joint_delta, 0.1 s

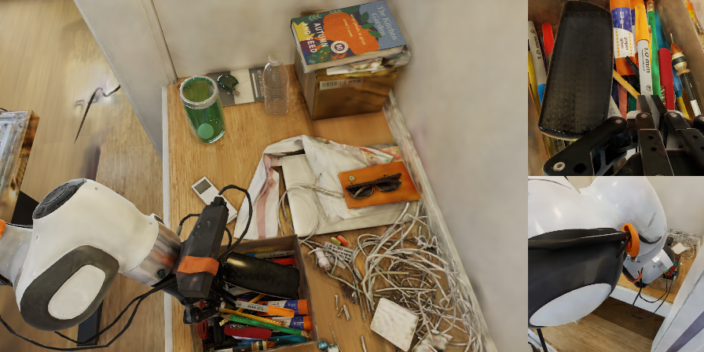R joints -54 37 27 -109 -93 169 -120, 660 -288 116, 53 -29 -79, -21 -96 21, 8. Camera 720 -371 769, 3 46 -89, 100 -7 0

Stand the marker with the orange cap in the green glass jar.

R433396586408726497362492
